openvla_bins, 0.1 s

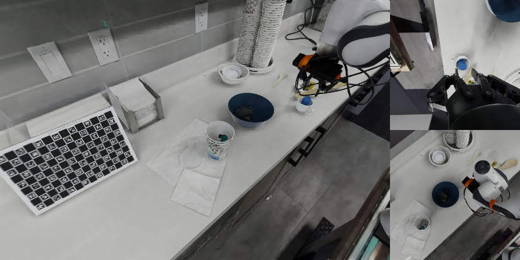R 455 -155 759, 15 57 81, -63 -58 52, 45. Camera 567, 0 -67 -74

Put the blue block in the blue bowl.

129 130 132 128 128 128 134
